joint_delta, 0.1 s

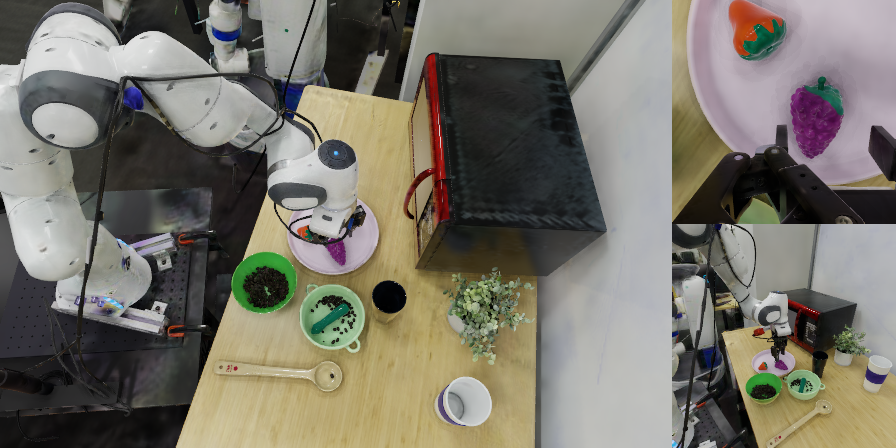R joints 25 20 -17 -131 9 151 69, 530 64 75, 1 -1 -100, 93 36 0, 62. Camera 491 -404 1056, 4 46 -89, 100 -7 1

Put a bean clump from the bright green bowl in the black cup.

R489431501439474492413488
